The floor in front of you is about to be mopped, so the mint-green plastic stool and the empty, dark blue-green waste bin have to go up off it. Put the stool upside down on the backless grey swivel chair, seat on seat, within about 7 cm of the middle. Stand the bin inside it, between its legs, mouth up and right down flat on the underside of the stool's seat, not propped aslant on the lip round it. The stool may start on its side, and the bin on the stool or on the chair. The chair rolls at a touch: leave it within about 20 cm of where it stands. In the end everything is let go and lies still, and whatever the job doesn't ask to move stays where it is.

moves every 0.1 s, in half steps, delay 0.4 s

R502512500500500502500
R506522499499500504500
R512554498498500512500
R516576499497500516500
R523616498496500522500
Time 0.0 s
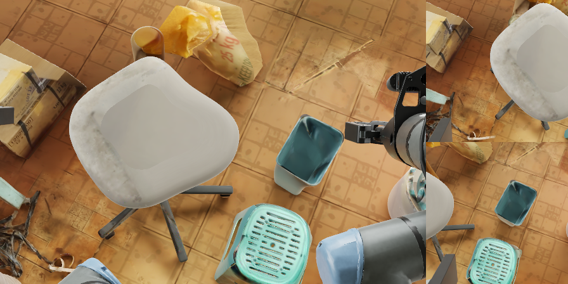C569 R571709334500588548600502497087 L401711344502588547600501493088

R525634496496500524500
R527650494495500528500
R525650494495498528500
R523652494493498527500
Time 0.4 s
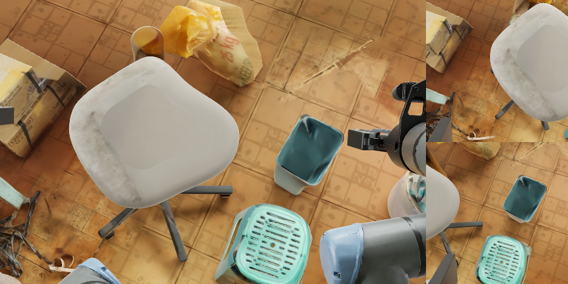C569 R574724334491588547599512497087 L401711344502588547600501493088

R521652493494498525500
R519652493494500525500
R519654493496500526500
R519652493496500526500
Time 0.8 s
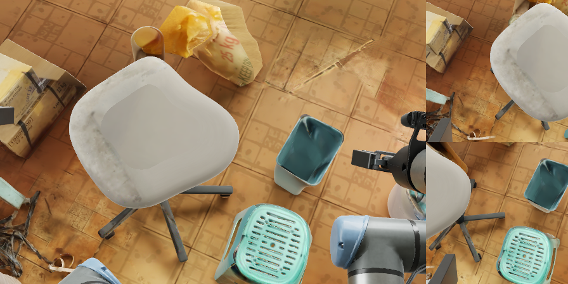C569 R578751333475586544596529498087 L401711344502588547600501493088

R519654493496500526500
R518652491496500524500
R516654490496500524500
R514654490496500524500
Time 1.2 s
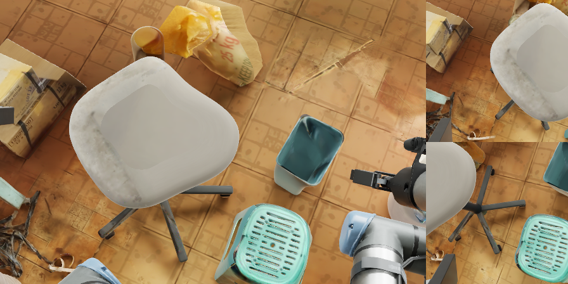C569 R582775332463583541591542497087 L401711344502588547600501493088

R514654490494500523500
R514654490494498523500
R515652492496498524500
R513652492496500524500
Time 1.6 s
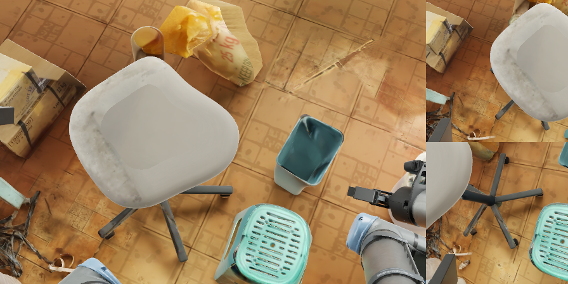C569 R585803331451578539584555496087 L401711344502588547600501493088

R514652490496500522500
R512652490496500522500
R512654490496500522500
R510654489496500522500
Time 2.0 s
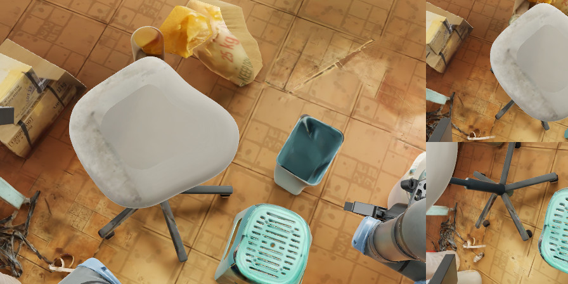C569 R587831329440571537574566494087 L401711344502588547600501493088

R512652490497500520500
R510652489497498520500
R508654489495500519500
R508654489495500519500
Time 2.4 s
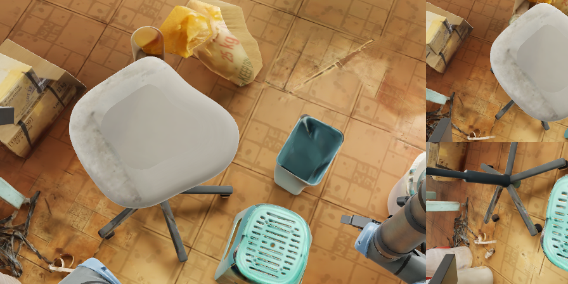C569 R589862327430562535564577492087 L401711344502588547600501493088

R506654489495500519500
R506652489497500518500
R504654488497500518500
R504654488497500518500
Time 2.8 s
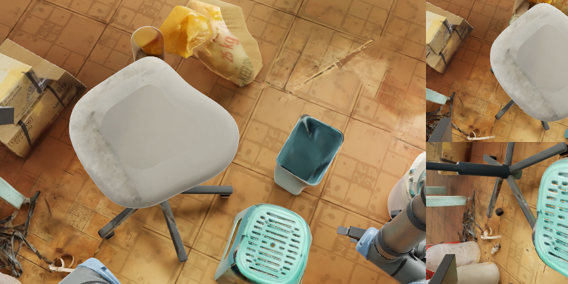C569 R591890325423554533554584490087 L401711344502588547600501493088

R502654490497500518500
R497652491498500514500
R495652491498500512500
R491632494498500510500
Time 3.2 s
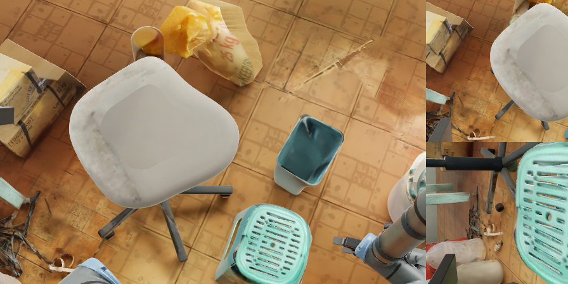C569 R592917323417546531544589488087 L401711344502588547600501493088

R490612498499500508500
R490574500
R492552501
R494522499
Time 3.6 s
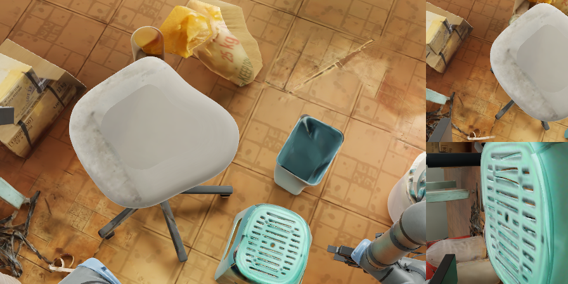C569 R591941322414540531538591487087 L401711344502588547600501493088

R496510501
hold
hold
hold
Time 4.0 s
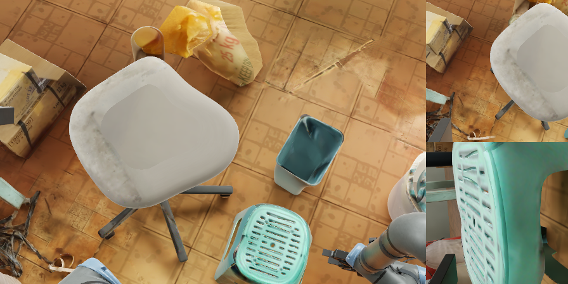C569 R590952322413539531537592487087 L401711344502588547600501493088

hold
R488504498
R476506498
R452514498
R439518502
R432522507500498500500
R439522512
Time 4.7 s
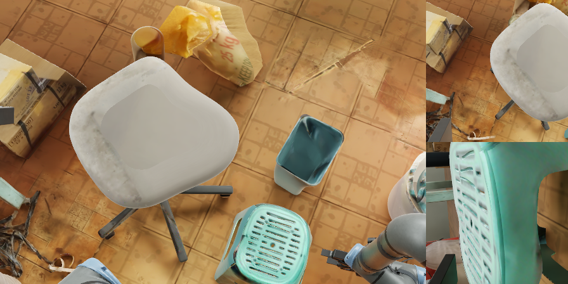C569 R588952322413539531537592487087 L401711344502588547600501493088

R443524515
R444526517
R453522514
R463518512
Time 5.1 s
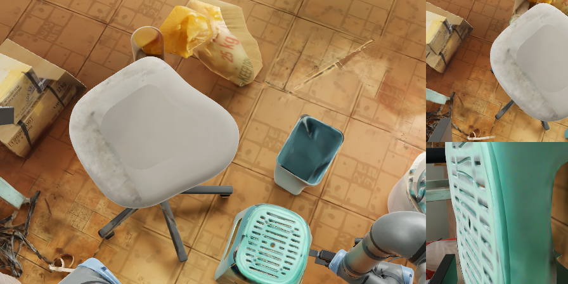C569 R577956323413539530537592487087 L401711344502588547600501493088

R483508507
R491504505
hold
hold
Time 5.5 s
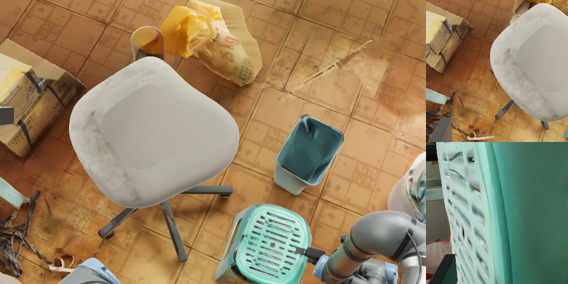C569 R569960326413539530537592487087 L401711344502588547600501493088

hold
hold
R502500500500500500460
R500500500500500500460
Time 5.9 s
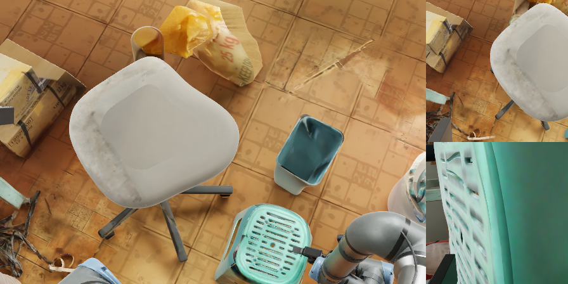C569 R567960326413539530537592487087 L401711344502588547600501493088

R500500500500500500460
R500500500500500500460
R500502500498500500460
R500502500498500500460
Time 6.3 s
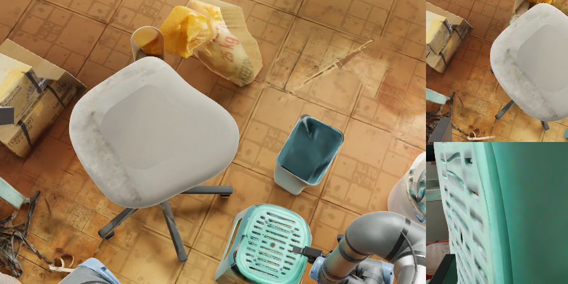C569 R567960326413539530537592487071 L401711344502588547600501493088

R500502500500500500460
hold
hold
hold
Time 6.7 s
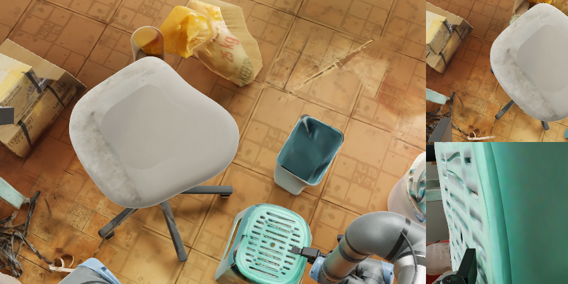C569 R567960327413539530537592487062 L401711344502588547600501493088

hold
R492492501498500498490
R483484503497500495490
R468466511495500491490
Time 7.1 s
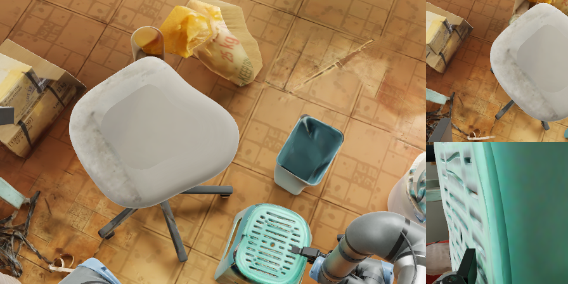C569 R567960327413539530537592487062 L401711344502588547600501493088

R461456518496500487490
R452448520496500485490
R452450522494500485460
R450452522494500485460
R449454524494500485460
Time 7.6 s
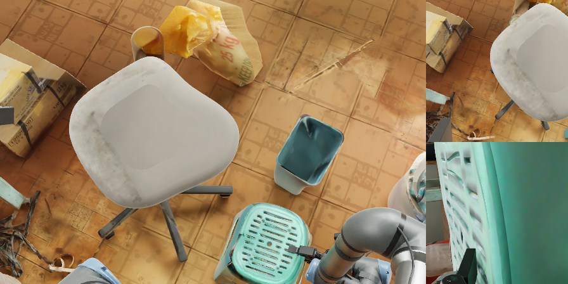C569 R563956328415544529541590485060 L401711344502588547600501493088

R447456524496500485490
R445458523496500487490
R443460523496500487490
R441460523494500487460
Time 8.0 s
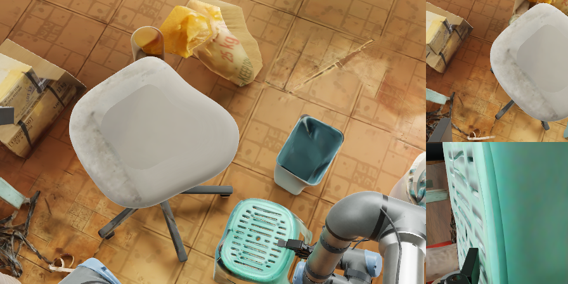C569 R552947331420554527551584482057 L401711344502588547600501493088

R441464525494498485460
R439464524496500485460
R439468526496500485460
R437468526496500487460
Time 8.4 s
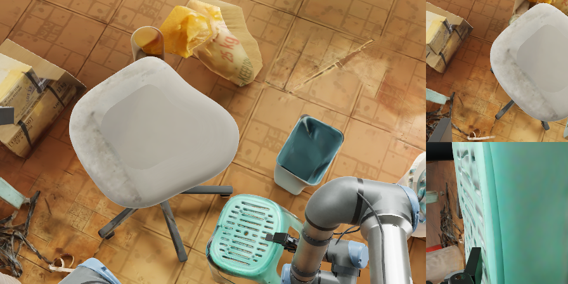C569 R544941334425560526557580480053 L401711344502588547600501493088

R437472526494498487460
R435474526496500487460
R435476526496500485460
R433478525496500485460
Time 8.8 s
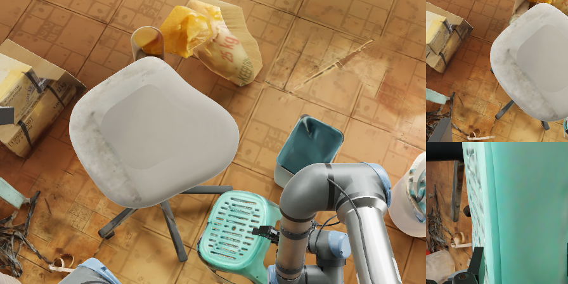C569 R533935338431568524564573477049 L401711344502588547600501493088

R433480525496500485460
R431482525496500487460
R437478526494500485460
R443474523493500481460
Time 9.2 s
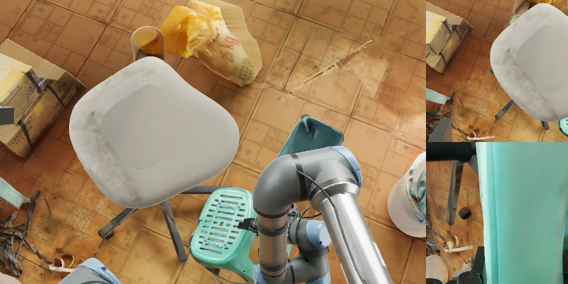C569 R522932342437575521571566475044 L401711344502588547600501493088

R486462512492500476490
R520454501492500474490
R554456491491498472490
R559466490489500470490
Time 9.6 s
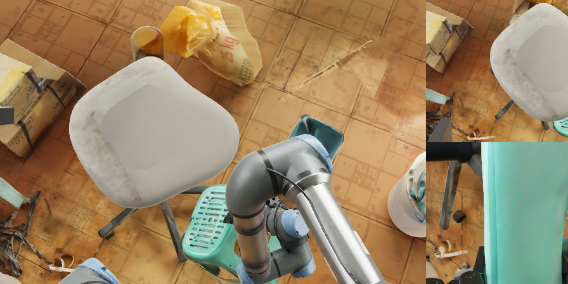C569 R510928346447583518578556473044 L401711344502588547600501493088

R567496487488498465490
R573518488488500463490
R575536486488498462490
R576536484488500462490
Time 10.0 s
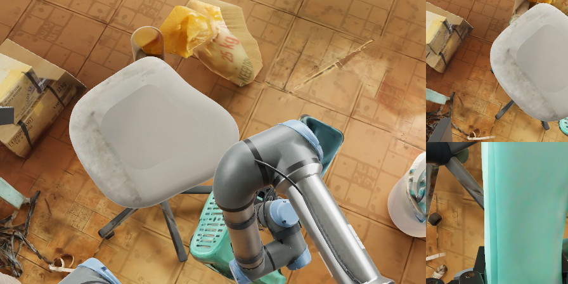C569 R518922345461591513586541470044 L401711344502588547600501493088

R571536486488500463490
R569536487488500465490
R550526492492500474490
R533518495495500481490
